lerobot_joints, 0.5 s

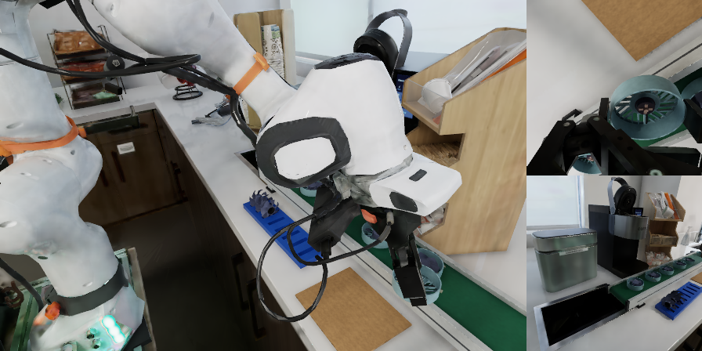R joints -28 2 -13 -138 -4 160 9, 432 -379 101, 22 -25 -94, 72 69 -2, 66. Camera 95 -566 488, 41 77 -48, 85 -52 -10
{"j1.pos": -28.4, "j2.pos": 2.1, "j3.pos": -12.5, "j4.pos": -138.1, "j5.pos": -4.4, "j6.pos": 160.4, "j7.pos": 8.5, "grip.pos": 79}

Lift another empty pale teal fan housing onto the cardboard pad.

{"j1.pos": -29.1, "j2.pos": -6.5, "j3.pos": -9.2, "j4.pos": -146.9, "j5.pos": -31.7, "j6.pos": 154.3, "j7.pos": 66.2, "grip.pos": 31}
